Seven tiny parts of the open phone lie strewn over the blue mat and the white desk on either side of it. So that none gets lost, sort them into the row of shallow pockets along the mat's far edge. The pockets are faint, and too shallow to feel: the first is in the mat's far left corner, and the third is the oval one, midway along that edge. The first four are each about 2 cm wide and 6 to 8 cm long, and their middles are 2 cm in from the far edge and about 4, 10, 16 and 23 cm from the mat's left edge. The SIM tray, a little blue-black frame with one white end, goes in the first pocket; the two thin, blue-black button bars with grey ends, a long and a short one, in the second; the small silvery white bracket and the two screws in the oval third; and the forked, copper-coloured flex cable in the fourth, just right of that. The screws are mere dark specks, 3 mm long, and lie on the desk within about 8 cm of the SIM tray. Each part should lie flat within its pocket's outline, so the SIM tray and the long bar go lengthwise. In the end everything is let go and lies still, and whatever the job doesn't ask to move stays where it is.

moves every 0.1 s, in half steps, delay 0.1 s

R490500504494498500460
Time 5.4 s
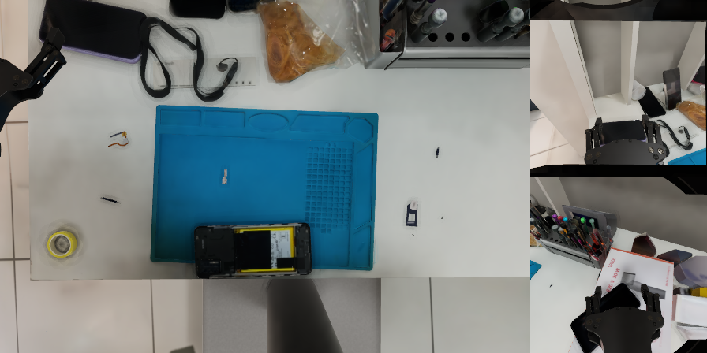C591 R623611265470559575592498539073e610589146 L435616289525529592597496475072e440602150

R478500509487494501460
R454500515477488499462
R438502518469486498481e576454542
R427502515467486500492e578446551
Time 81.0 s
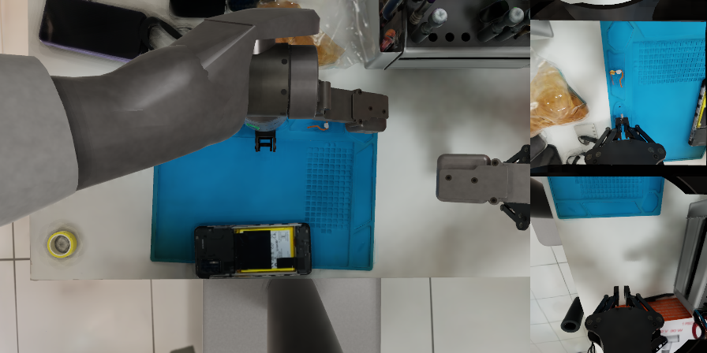C591 R570630244495600501504499600010e634525209 L500653266501600498496498400005e445535242

L498510504
L499508501
L500506503e494516500
L499506501e493516498
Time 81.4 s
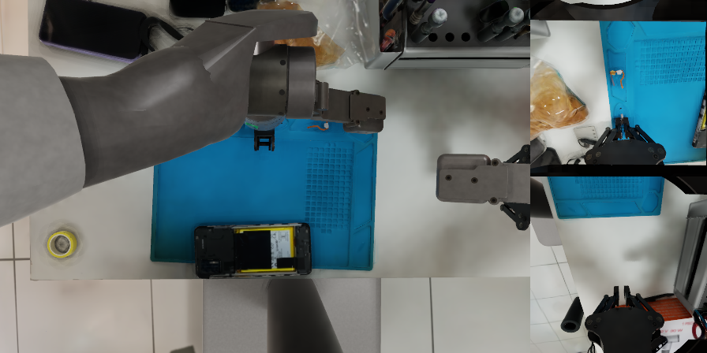C591 R570630244495600501504499600010e634525209 L499654266500600499496499400005e445536242

hold
L499498501501500501514
L500494503501500501508
L501496501
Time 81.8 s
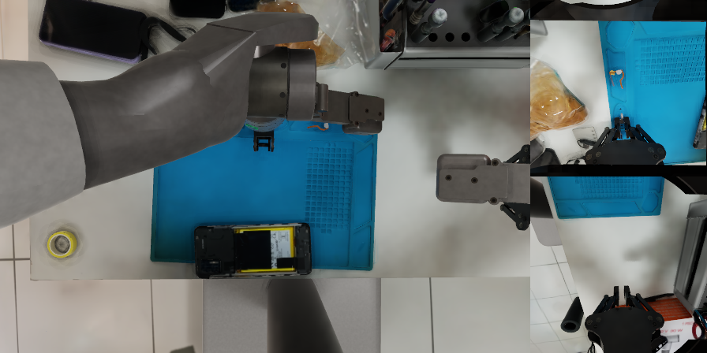C591 R570630244495600501504499600010e634525209 L499655266500600499496499400011e444537242

L500498503
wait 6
L500492500
L500484500
L486460496499500496526
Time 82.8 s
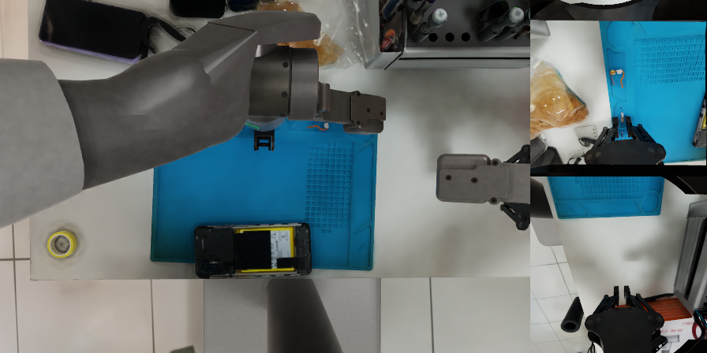C591 R570630244495600501504499600010e634525209 L499654266500600499496499400014e443536242

L472442493499500493526
L454444491500498492519
L443456484499500490505
L441466483499500490500e420482462
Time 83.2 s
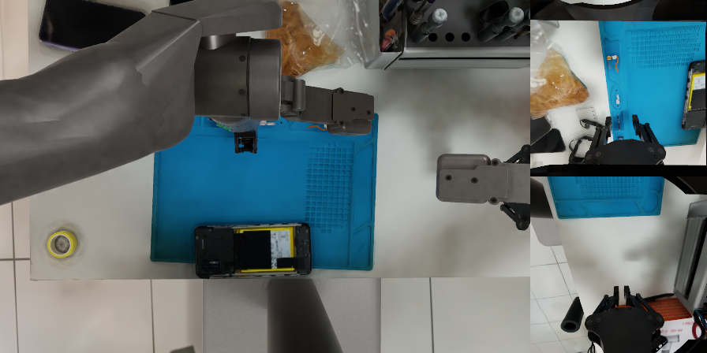C591 R570630244495600501504499600010e634525209 L493644264505600499496499400039e434529238

L443468484500498492500e417488456
L446468482499498490500
L450470483499500490500
L467482490
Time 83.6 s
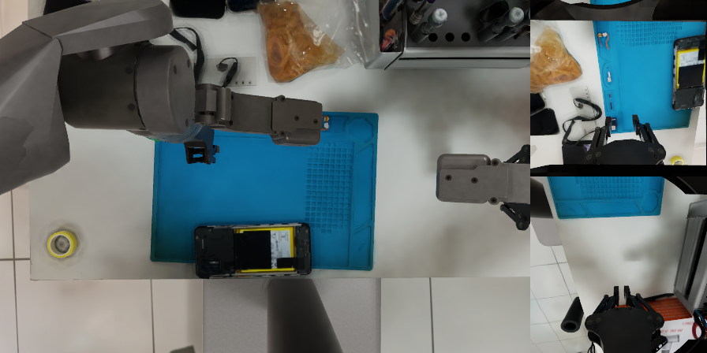C591 R570630244495600501504499600010e634525209 L481637261512599499495499400039e418525229

L465474488500498494500e450500459
L454460485500500492500e435498440
L465460491500498492500
L486468496500498494500
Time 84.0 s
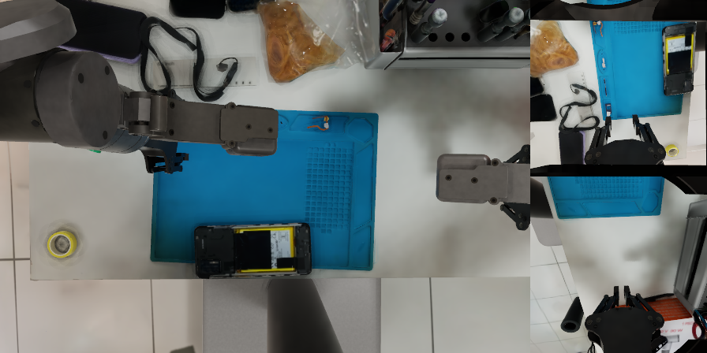C591 R570630244495600501504499600010e634525209 L474632259515599499495499400039e409524222

L496484498
L497496500
hold
hold
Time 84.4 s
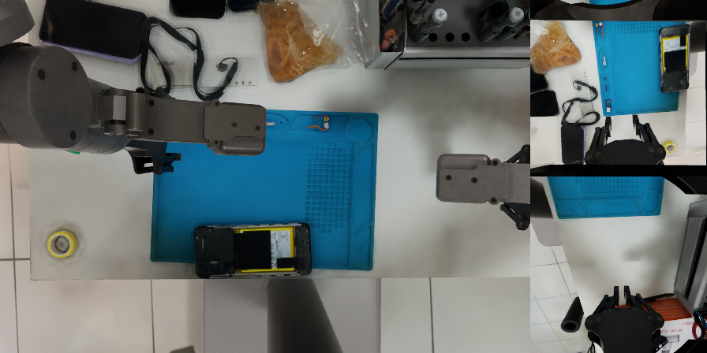C591 R570630244495600501504499600010e634525209 L473629259517599499496500400039e407523219

hold
hold
hold
hold
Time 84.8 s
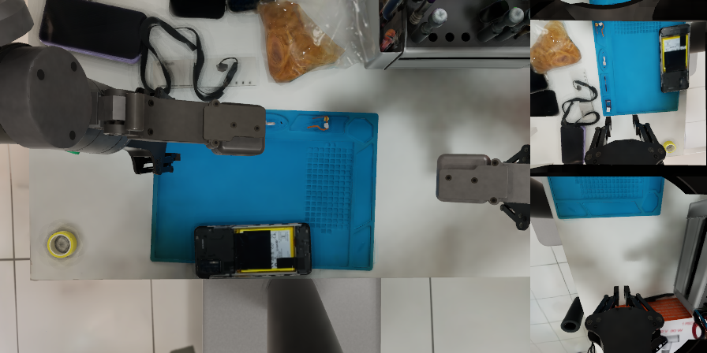C591 R570630244495600501504499600010e634525209 L473629259517599499496499400039e407523218

hold
hold
hold
hold
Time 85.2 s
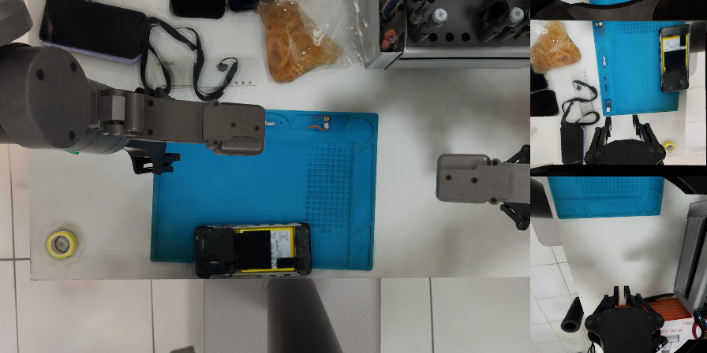C591 R570630244495600501504499600010e634525209 L473629259517599499496499400039e407523218

hold
hold
hold
hold
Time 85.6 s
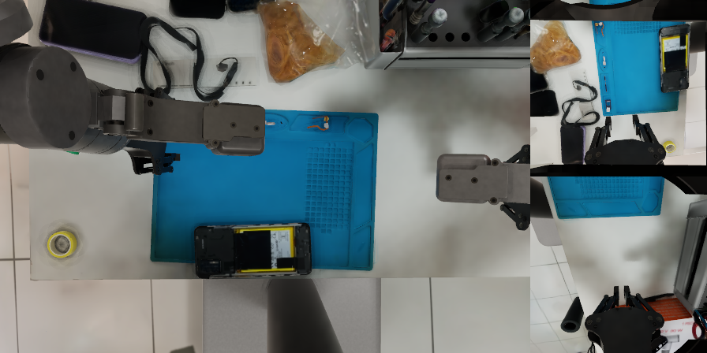C591 R570630244495600501504499600010e634525209 L473629259517599499496499400039e407523218

done
